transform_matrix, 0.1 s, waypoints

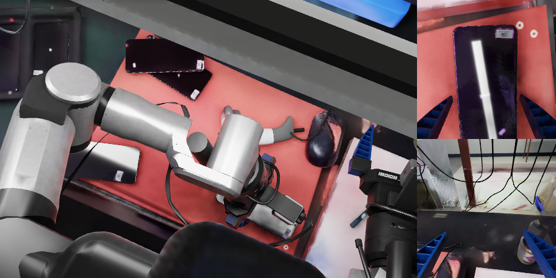R 433 -223 243, 95 14 -30, 14 -99 -2, 102. L 258 -32 78, -4 -26 -97, -99 14 0, 91. Camera 109 8 1142, 21 9 -97, 39 -92 0
right matrix: 0.296 0.136 0.946 0.433 0.019 -0.990 0.136 -0.223 0.955 -0.022 -0.296 0.243; gripper: 0.102
left matrix: -0.130 -0.991 -0.039 0.258 -0.956 0.136 -0.258 -0.032 0.261 0.004 -0.965 0.078; gripper: 0.091

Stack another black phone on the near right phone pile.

left matrix: -0.128 -0.991 -0.035 0.259 -0.958 0.133 -0.255 -0.031 0.257 0.001 -0.966 0.078; gripper: 0.093
